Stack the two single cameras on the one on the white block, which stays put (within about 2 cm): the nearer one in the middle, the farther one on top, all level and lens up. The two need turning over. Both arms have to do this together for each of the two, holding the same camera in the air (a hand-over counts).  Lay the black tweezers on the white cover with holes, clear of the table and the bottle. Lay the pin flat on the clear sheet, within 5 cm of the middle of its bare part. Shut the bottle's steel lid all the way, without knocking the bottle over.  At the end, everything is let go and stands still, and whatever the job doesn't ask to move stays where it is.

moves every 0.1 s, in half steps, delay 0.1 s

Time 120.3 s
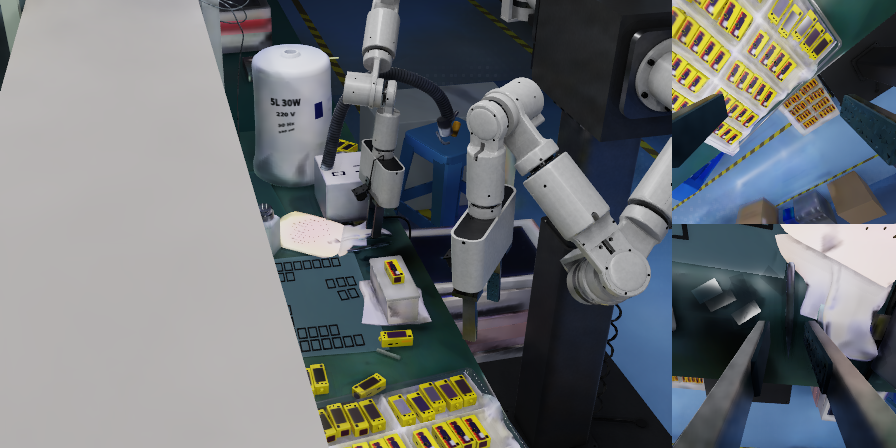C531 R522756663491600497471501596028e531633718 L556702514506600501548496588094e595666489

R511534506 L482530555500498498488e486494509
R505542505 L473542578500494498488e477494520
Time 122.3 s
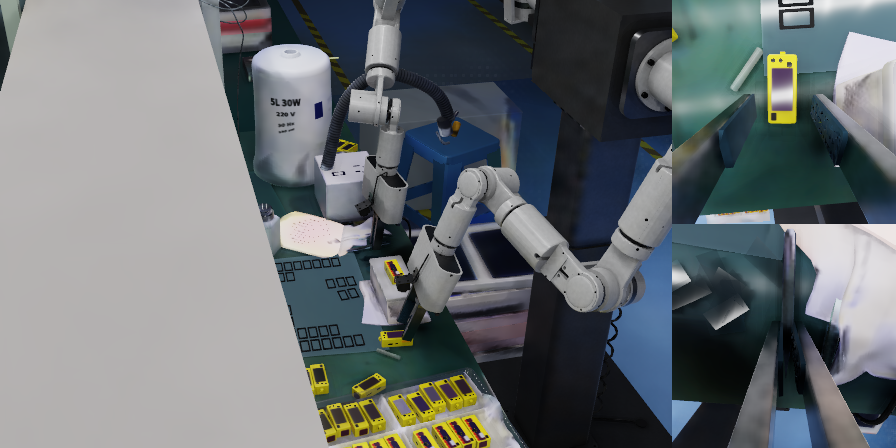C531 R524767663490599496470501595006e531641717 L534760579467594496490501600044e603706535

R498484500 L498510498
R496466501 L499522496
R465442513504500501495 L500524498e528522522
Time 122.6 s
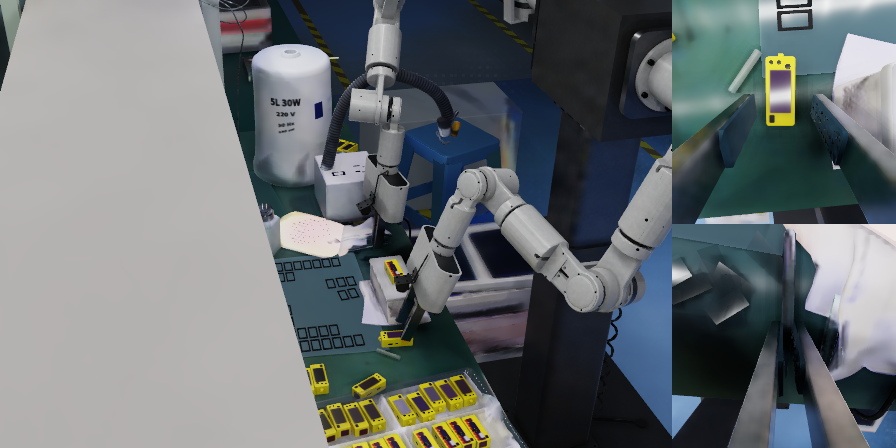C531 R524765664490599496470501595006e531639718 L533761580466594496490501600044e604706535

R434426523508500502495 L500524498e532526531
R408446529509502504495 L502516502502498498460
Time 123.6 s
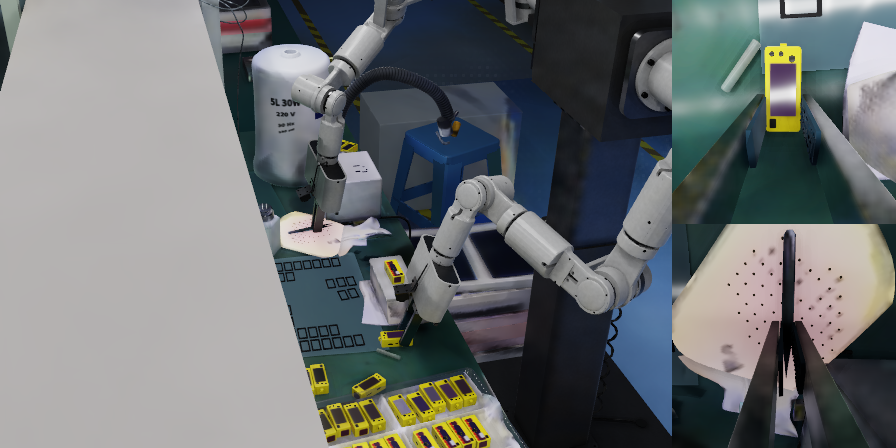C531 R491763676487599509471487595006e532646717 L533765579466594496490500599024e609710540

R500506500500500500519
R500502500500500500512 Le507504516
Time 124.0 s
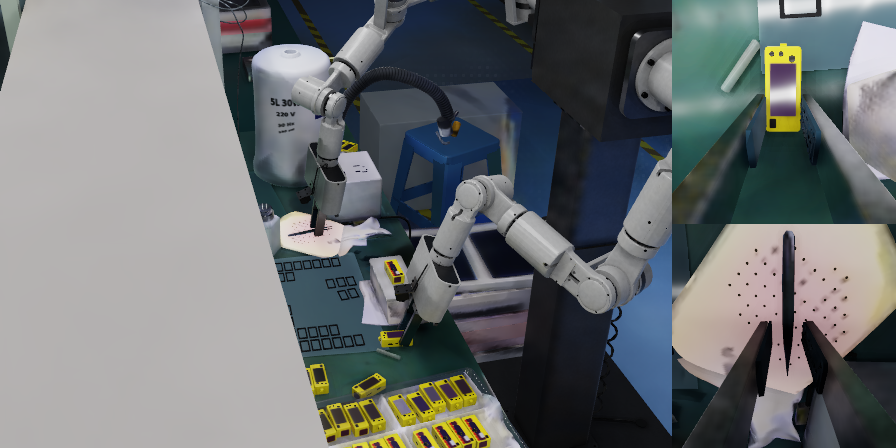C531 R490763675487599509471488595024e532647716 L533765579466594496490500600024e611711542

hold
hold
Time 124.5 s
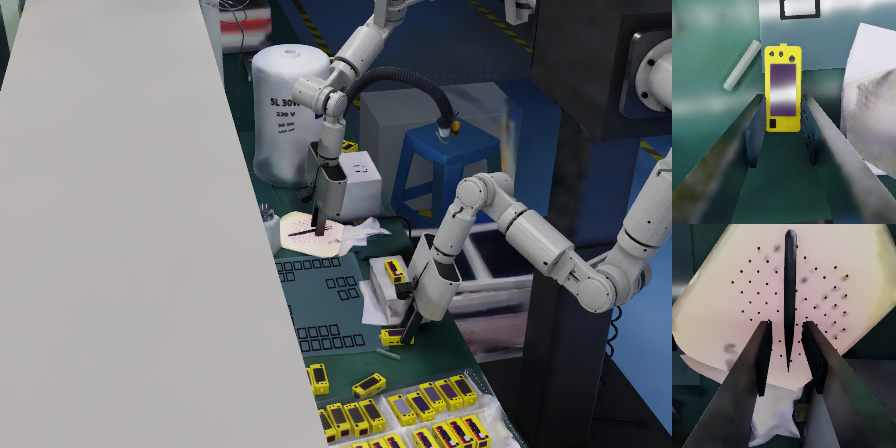C531 R491762675487599509470488595024e532645717 L533762579466594496490500599024e610711543

R512404472494504499500 L488402499516490499490
R515394458480514496500 L481396502546484494490
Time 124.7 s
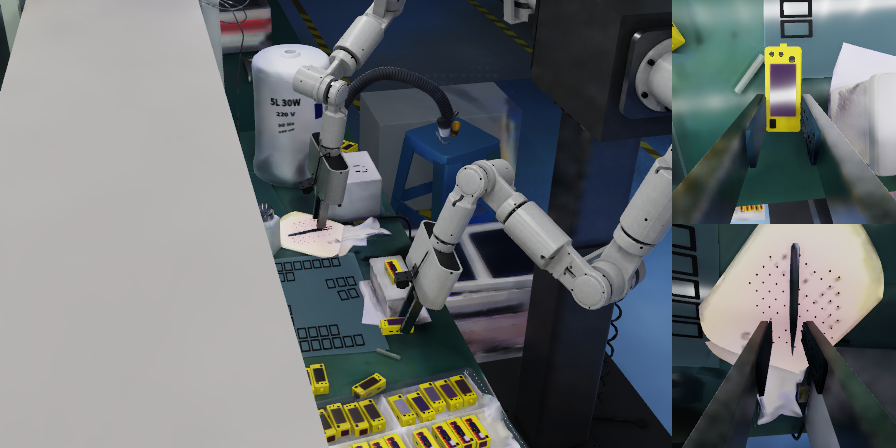C531 R492753672487599507471489595024e531639718 L532754579467594499487496599024e608709543

R520390447467524493500 L478394506574478489490
R522394443460532485507 L478410506582484489490e494488452
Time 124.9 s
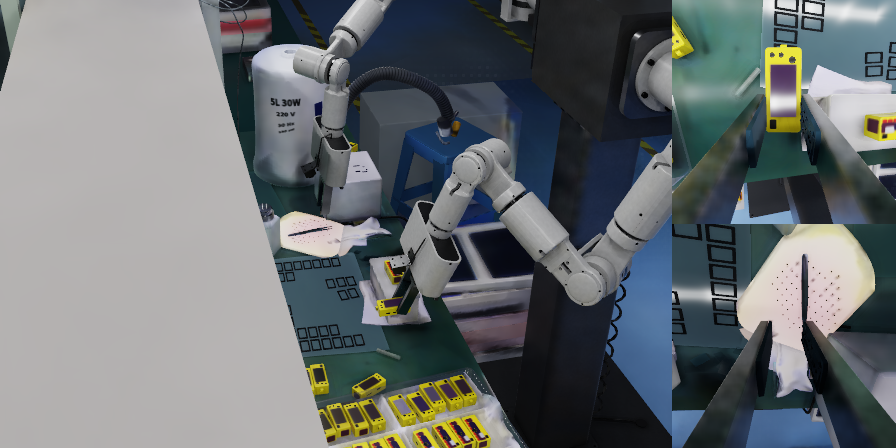C531 R495742667490599499478499597024e531632722 L530743579469594517479476595024e605707542

R524394438455536480507 L480422508588492490490e507494440
R526396436450540475507 L481428504589494495490
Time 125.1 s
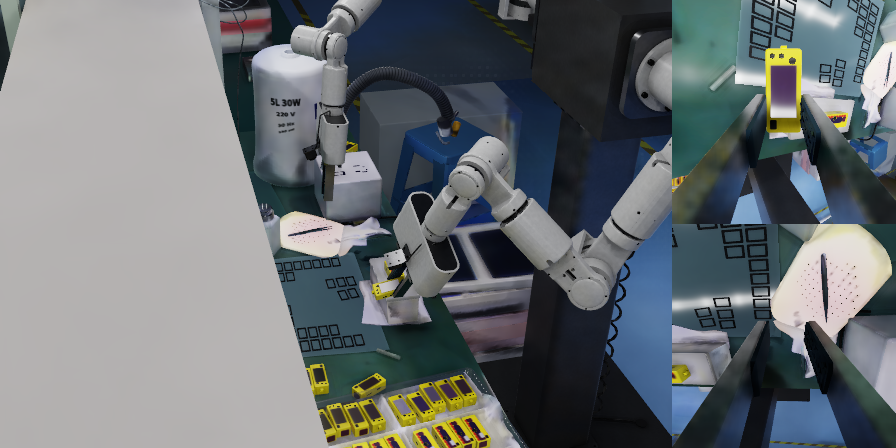C531 R497731661495599484491515598029e530626730 L528733580472585545473448581024e605706537

R527398432449542471500 L482430508591494497490
R527400430450540465505 L484430509590496493490
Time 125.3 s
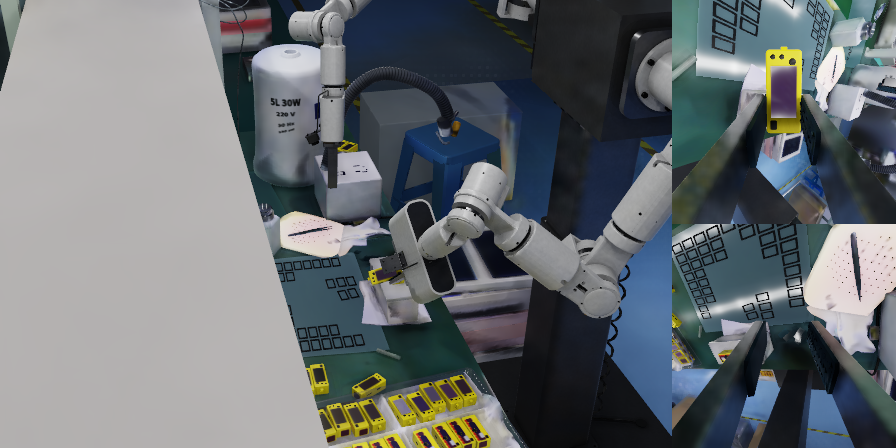C531 R501720654501594466509534594034e530625738 L526726581472566570471425559024e607706533

R530402427449538460500 L482426508590496491490
R530406425454534457505 L481420510588496482490
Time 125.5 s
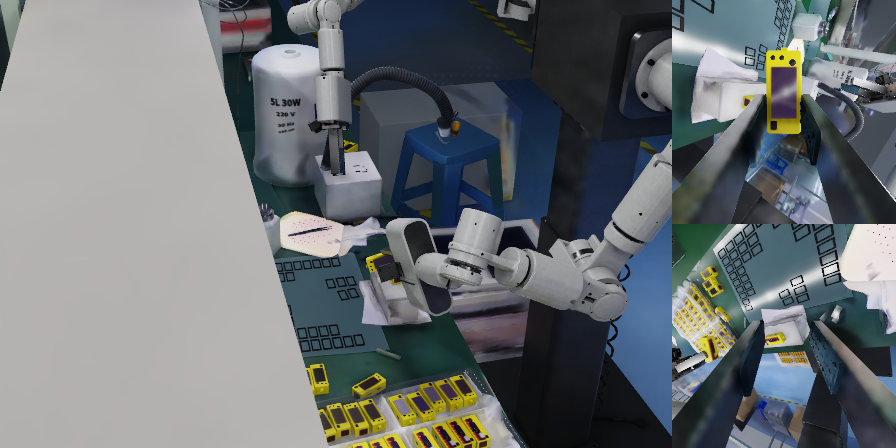C531 R504708645507585448527548583037e530626744 L525719583473540588468411531024e608706532

R530412425459530454500 L483418513585498475490
R534414415461524455505 L487404524584502471490
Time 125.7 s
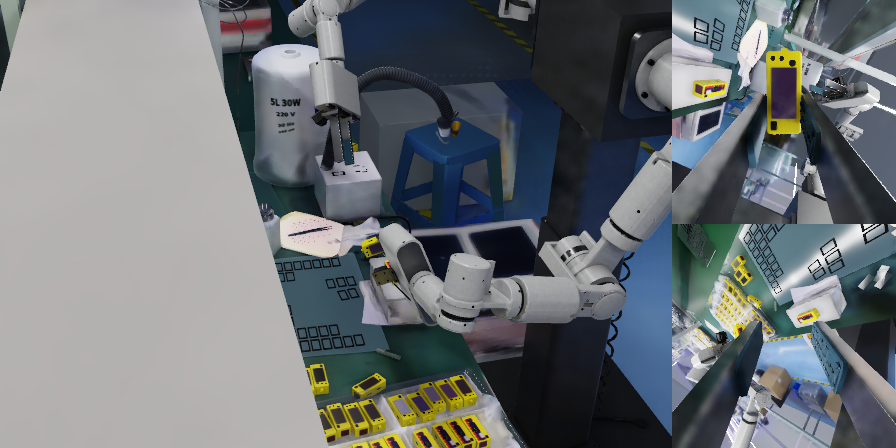C531 R507698637513574434546555570041e531630748 L523710584474512596460408500024e606705532

R535420413466520458500 L491402531581508464490e483490523
R534438409476514470500 L504404546570512462490e499504541
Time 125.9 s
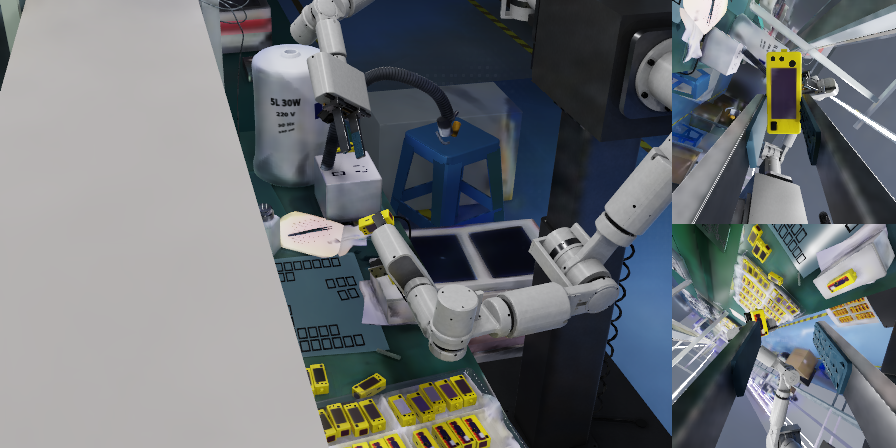C531 R511689628518561423561555557044e530634748 L522700586475485596449418473024e604704535

R537452404484508480500 L515406554561514462490
R527480430492502490500 L517440543540510478490
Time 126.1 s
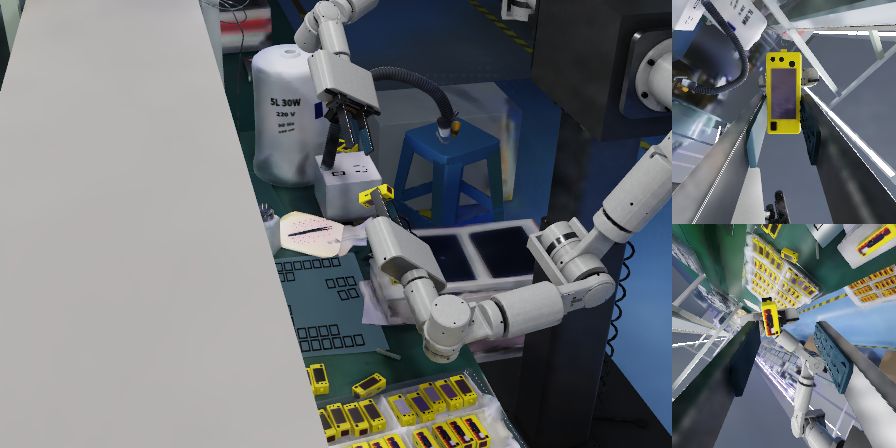C531 R514683618520553417569553550045e530636745 L522689592476465590436436458024e604705540

R516502454 L516468530521506488490
R507506479 L509486514509504494490e515510507
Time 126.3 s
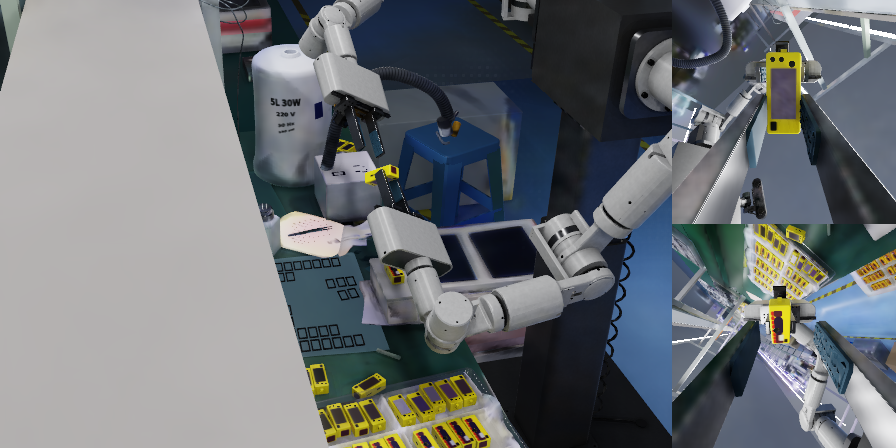C531 R517681611521550416570552548045e529637740 L524684596476456586430446453024e606706545

R501502496 L503500505e508506490
hold
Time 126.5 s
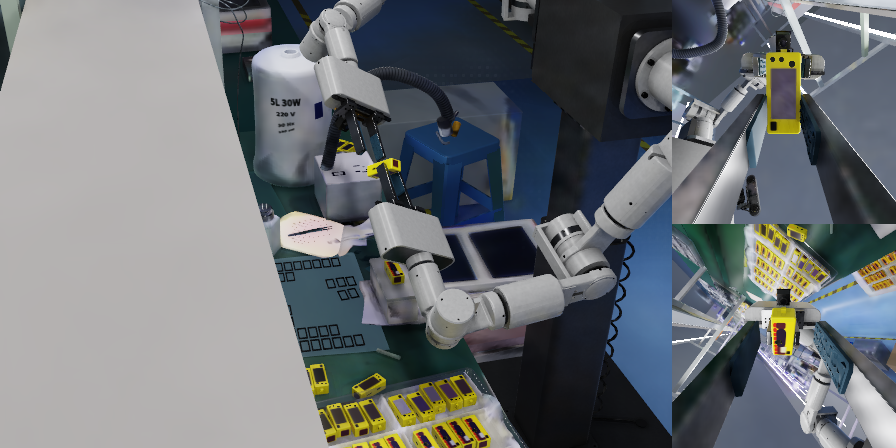C531 R518682609521550416570552548045e529638738 L525682597476454585429449452024e607707546

hold
hold
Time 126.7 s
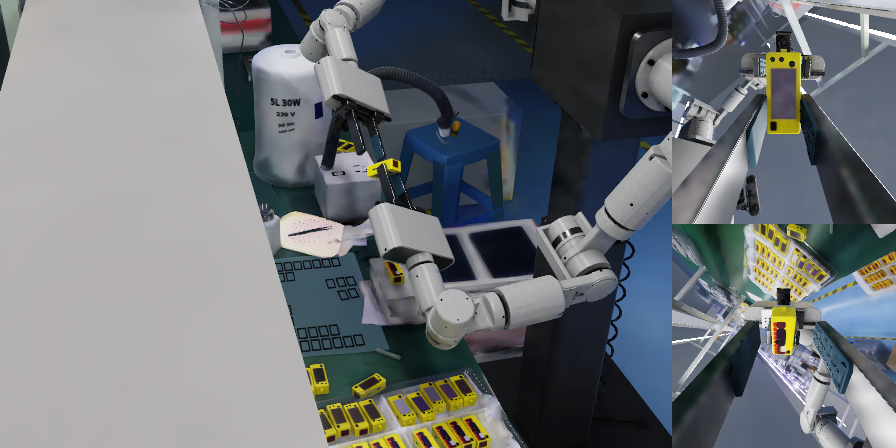C531 R518682609521550416570552548045e529638738 L525682597476454585428449452024e608707546

hold
R503504488500502498500
R503508478
R507514469500502498500
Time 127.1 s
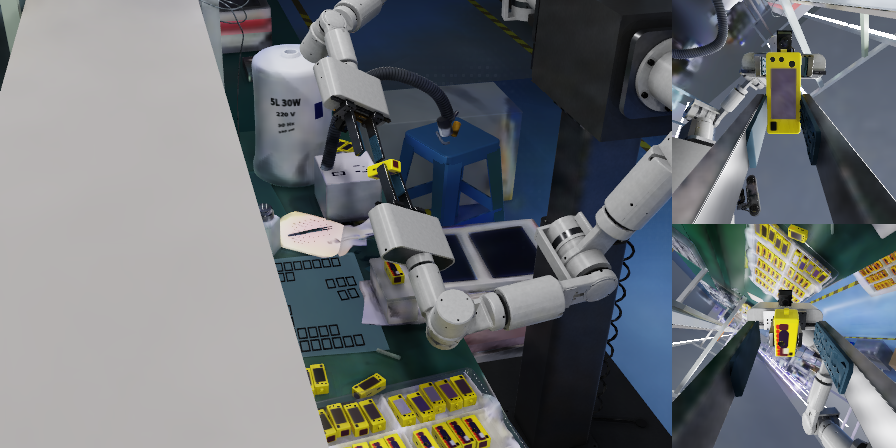C531 R517682608521550416571552548045e529638737 L525682597476454585429449452024e608707546

R508522461
R509518469
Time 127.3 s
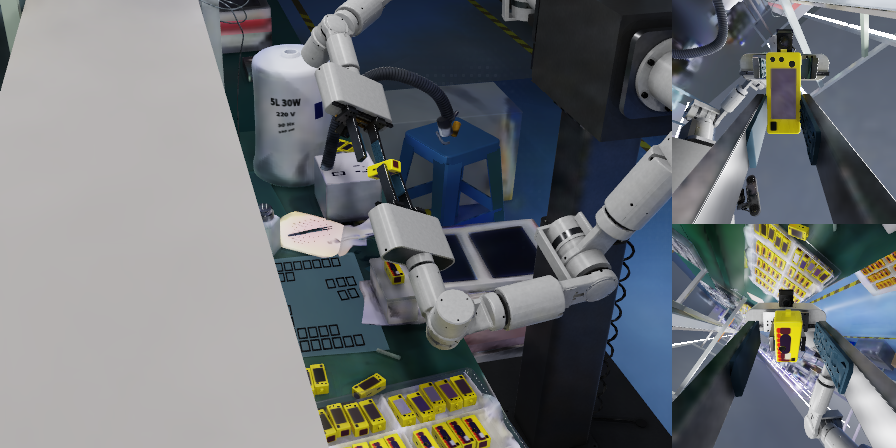C531 R518684604520550416572551547045e529639734 L525682597476454585429449452024e608707546

R507512479
R503506488500500498460
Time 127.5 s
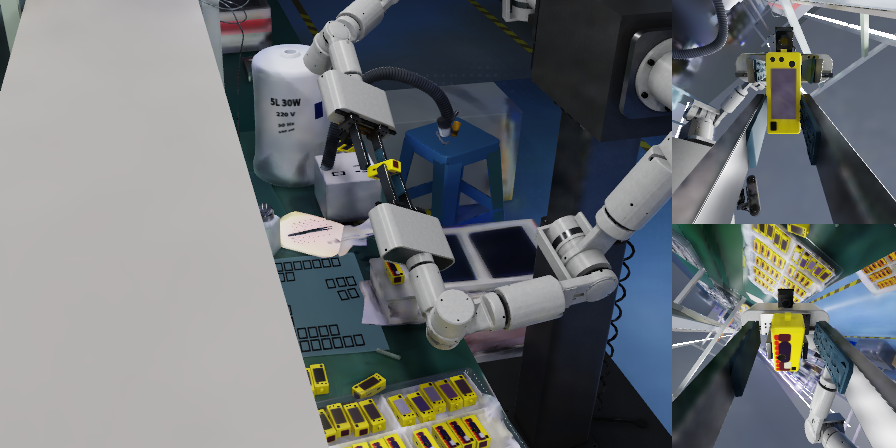C531 R519686601521550416572551547045e530640731 L525682597476454585429449452024e608707546

R501502494500500498460
R502502498500500500467
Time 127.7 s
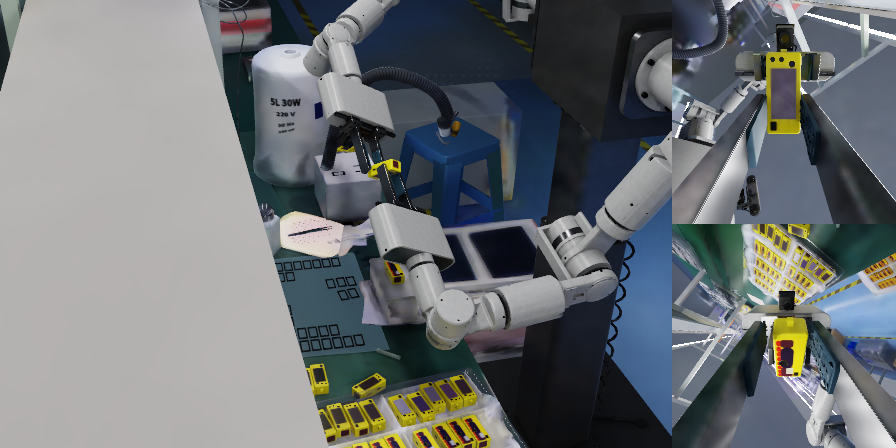C531 R519686601520550416572550547029e530641730 L525682597476453585429449452024e608707546

R500500500500500500477
R500500500500500500477
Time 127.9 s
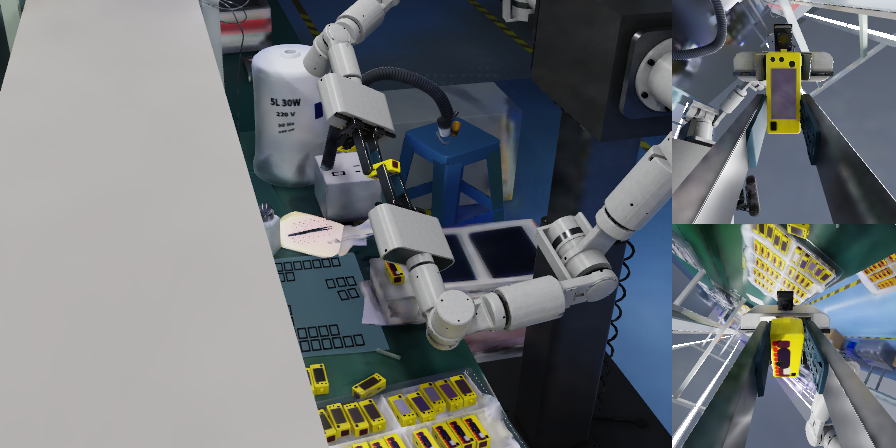C531 R519687601520550416572551547025e530641730 L525682597476453585429449452024e608707546

R500500500500500500477
L500500498498500500521
L500500498500500500521
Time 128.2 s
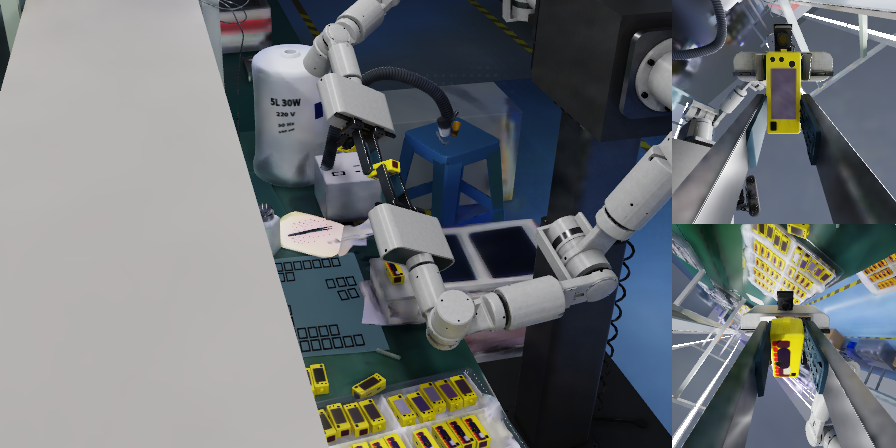C531 R519687601520550416572551547025e530641730 L525682597476454585429449452026e608707546

L500500498500500500516
Le504504489
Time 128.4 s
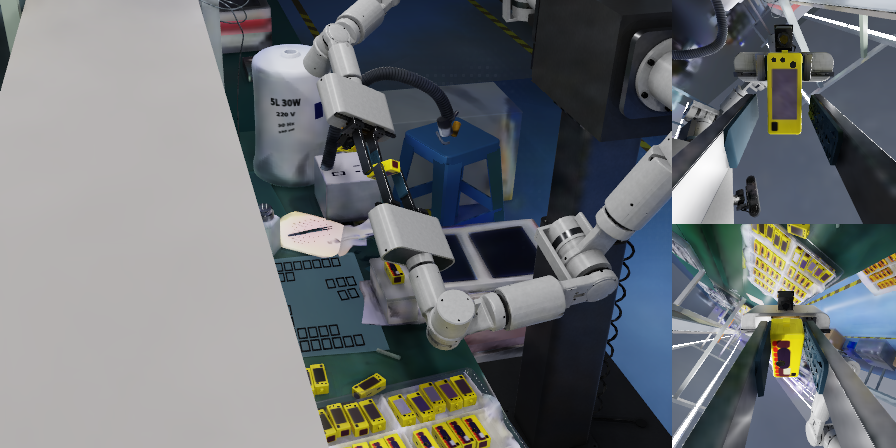C531 R519687601520550416572550547025e530641730 L525682597476454585429449452042e608707546

L501510484
L505520468
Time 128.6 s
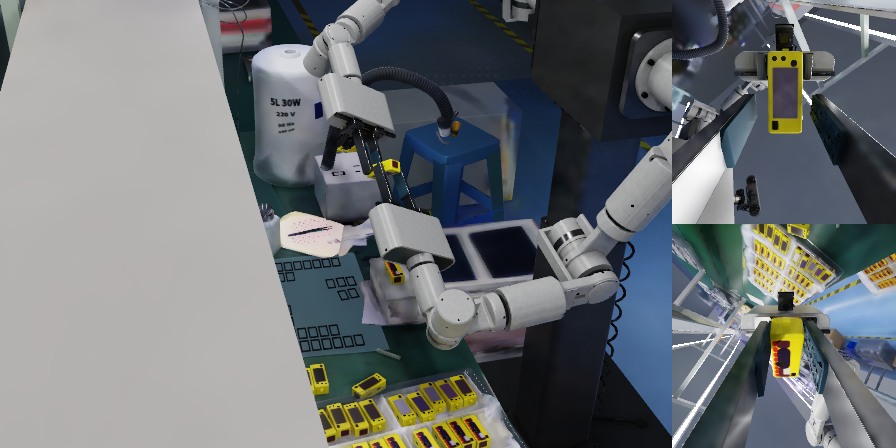C531 R519687601520550416572550547025e530641730 L525683596476454586429449452044e608707544

R499508512502502500490 L501540437485492503500
R498516526 L496556413470486506500
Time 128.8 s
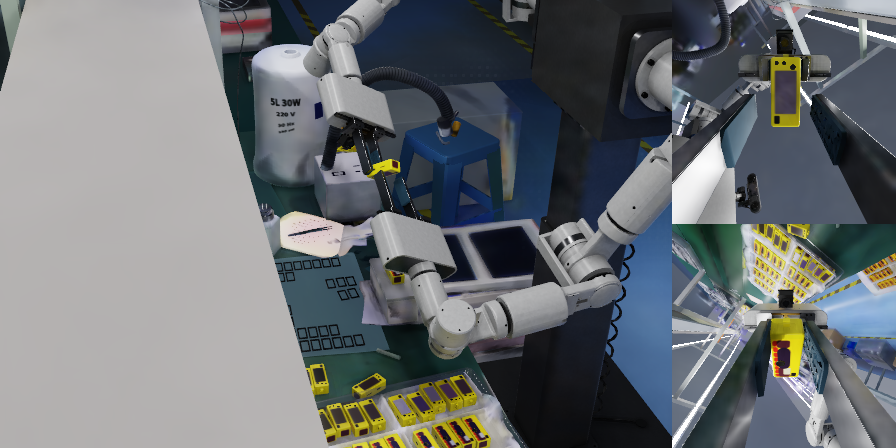C531 R519687601520550416572550547025e530641731 L525686592475456586429448453044e609708540

R505548544520508492490 L489572410443480508500e531506411
R515574552538516486490 L482578414420474510500e543508413
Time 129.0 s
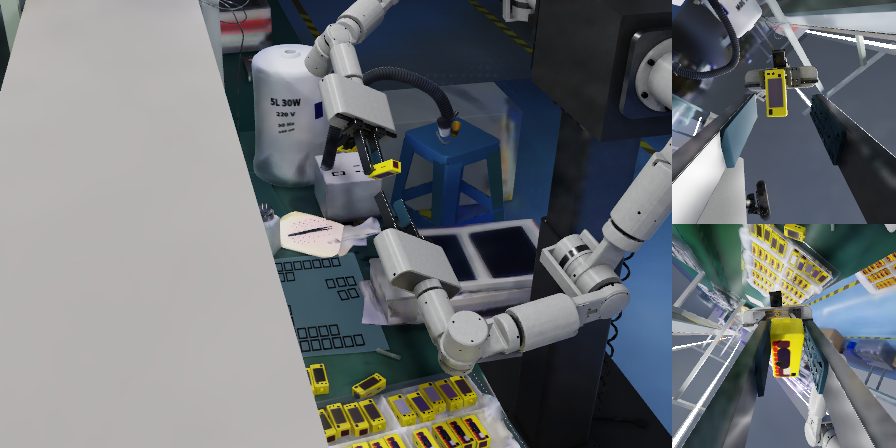C531 R519690604520553417574547548025e530640733 L524692582471468590434439457044e611708533

R525592546552524485490 L483578425410478507500
R530598533561532482490 L486574434409484505500
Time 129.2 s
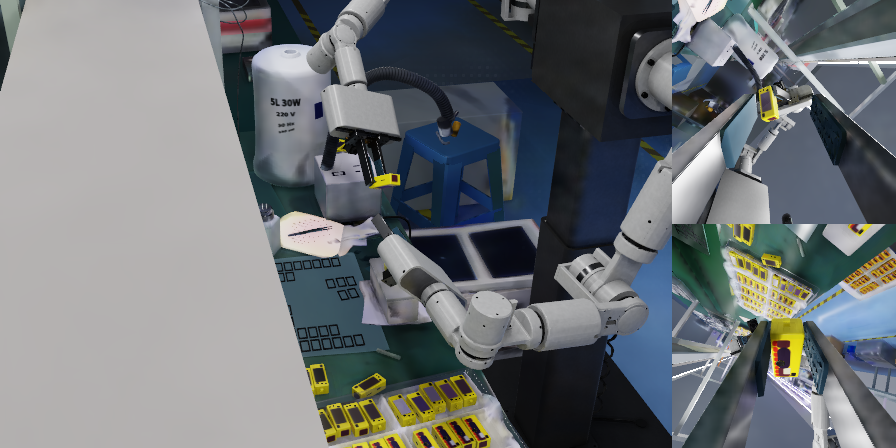C531 R521700610517565426581533548025e530634732 L523701574463496593439425473044e615708524

R534606524564536487490 L486572442407490503500
R533608517563538491490 L489570447408494499500
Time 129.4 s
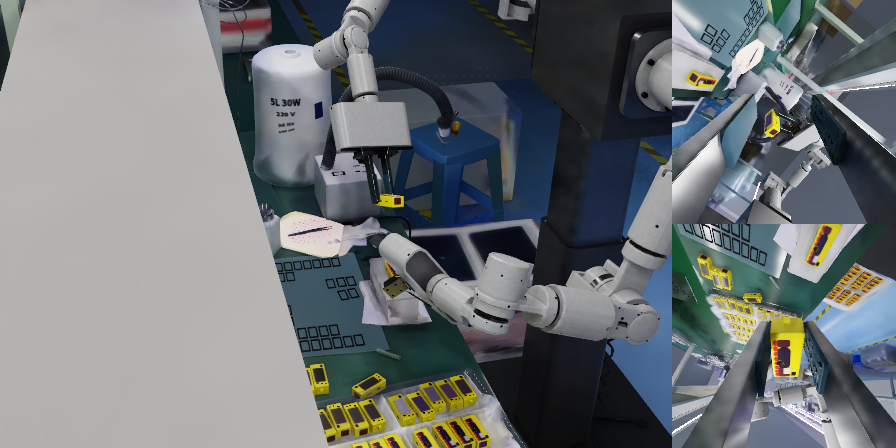C531 R525711614514579441590516542025e531626723 L521709567459527587441420497044e616707517

R528604510552532495490 L490566451407496494500
R522598505539526498490 L491564455410496491500
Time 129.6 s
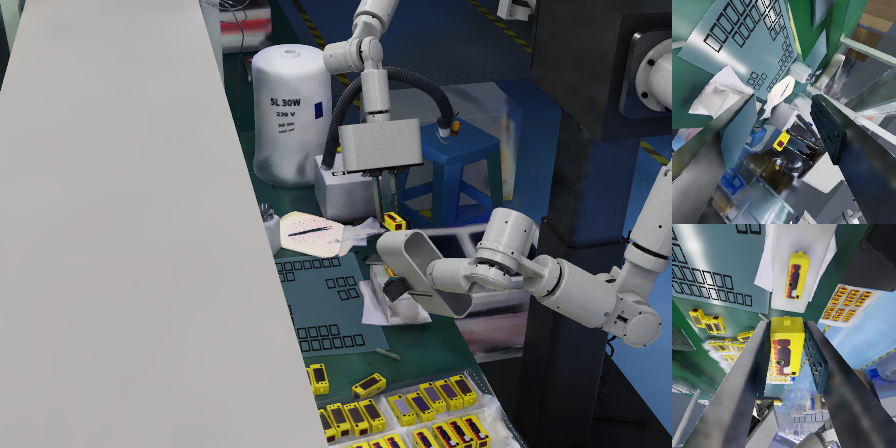C531 R528722615509590458595504531025e535622709 L520717562458556572439424523044e613704512

R513574505523514499490 L491566455408498491495
R510544500508502500490 L493570458408500489495
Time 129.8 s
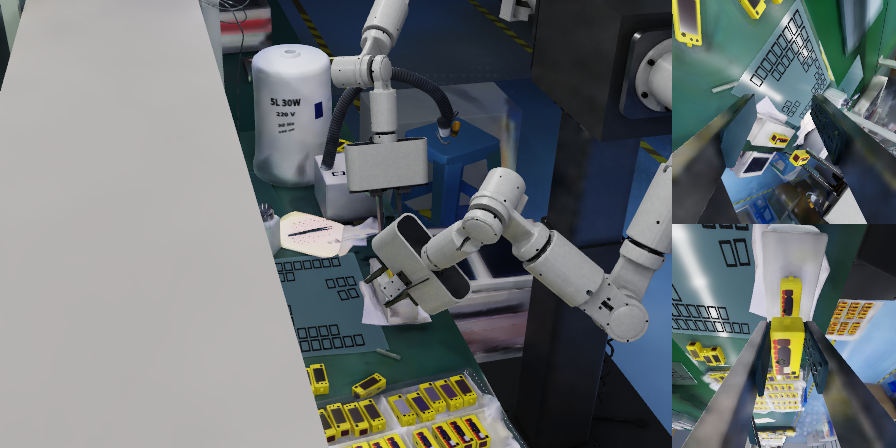C531 R530732616507595469597500523024e538625700 L519724557460578548436439546043e607700511

R500520500 L494578462409506487500
R502506500e494520509 L496588462411510485500
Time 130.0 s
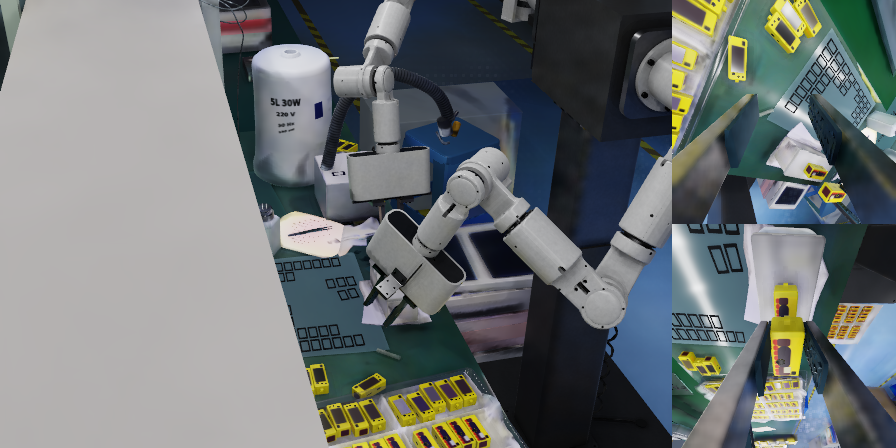C531 R530736616506596472598500522024e539627697 L519733553465592518434462565040e599696515

Re493518513 L496598471434510486500
L498604479455508488500
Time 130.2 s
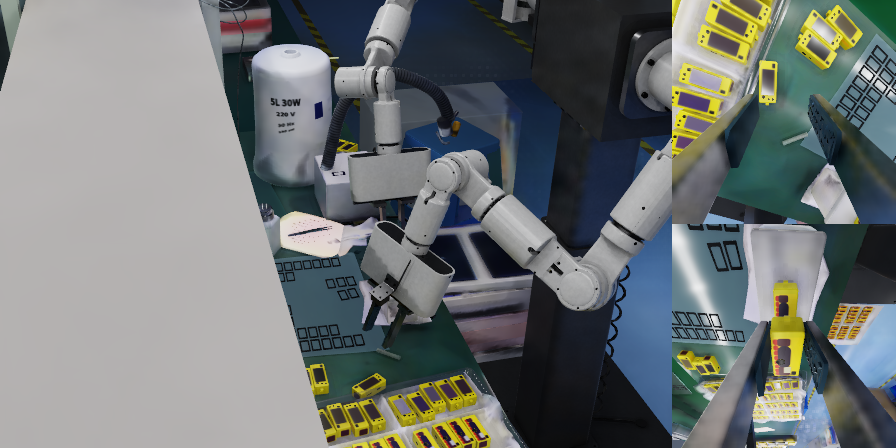C531 R530736616506596472597500522024e539629698 L519743549471595491435487575040e593693520

L500578490479504493500
L500548500e517526524
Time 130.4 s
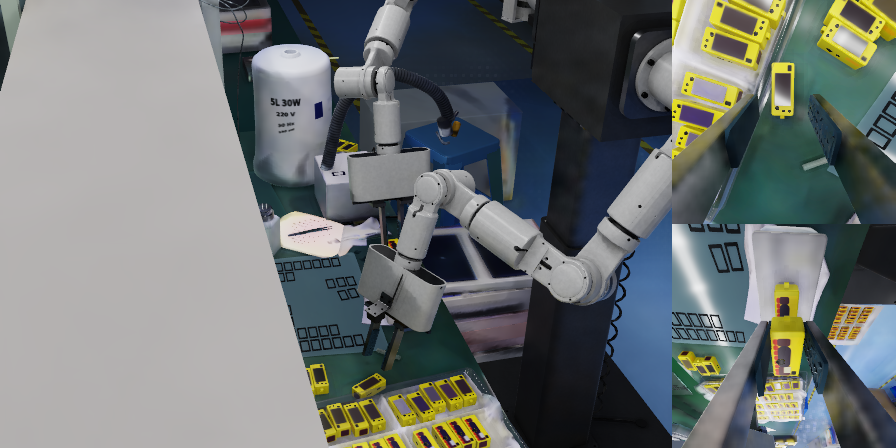C531 R530736616506596472598500522024e539629698 L519753547474594479437500577040e592694525

L500524498e517522518
L502506500
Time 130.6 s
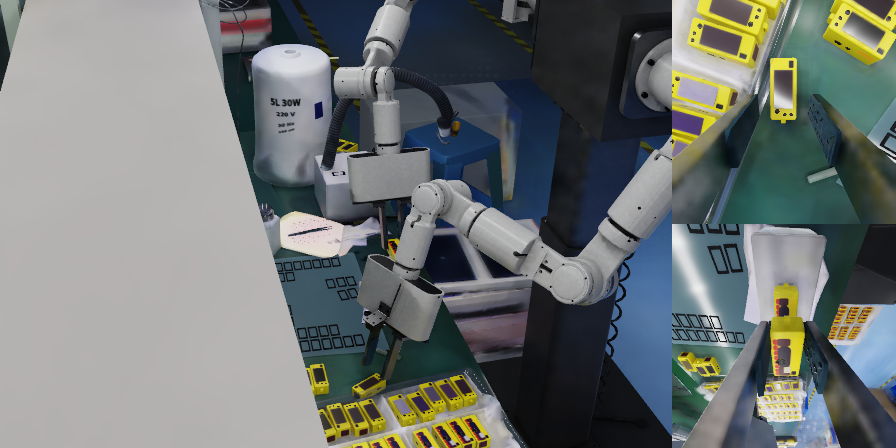C531 R530736616506596472598500522024e539629698 L519757547475594478437501578040e594696527

hold
hold
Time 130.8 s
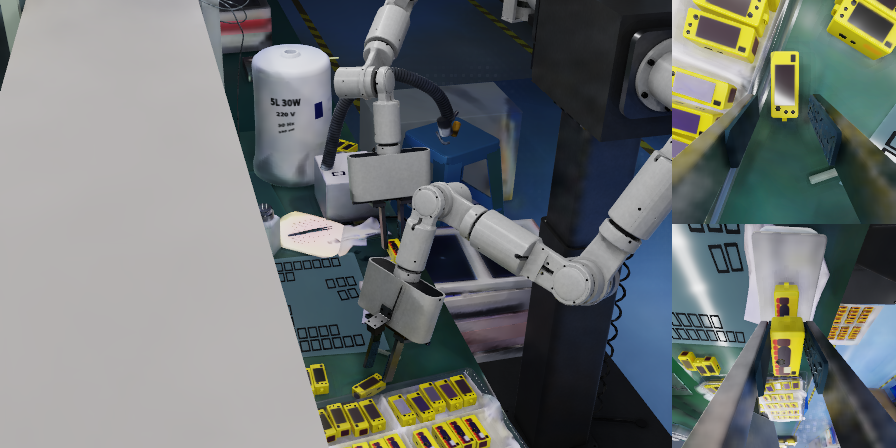C531 R530736616506596472598500522024e539629698 L519758547475594478437501578040e594697527

hold
R499512504 L498514500500500502495
R499522506 L495526497500500500495
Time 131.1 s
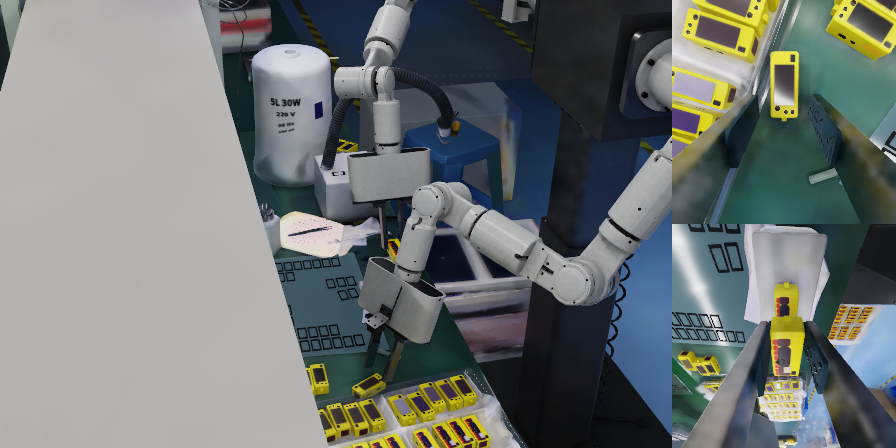C531 R530736616506596472597500522024e539630698 L519758547474594478437501578039e595697527

R499528506 L497530497
R498532508 L498530500
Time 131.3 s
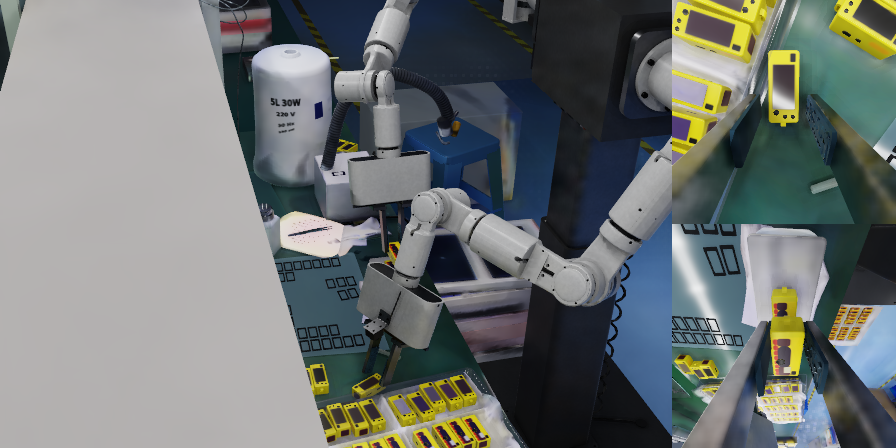C531 R530739616507596472598500522024e538632698 L518761546474594478437501578036e595697528

R501524506e494528511 L500516500500500502464e512514513
R500516502e496524509 L502506502500500502464e512512513
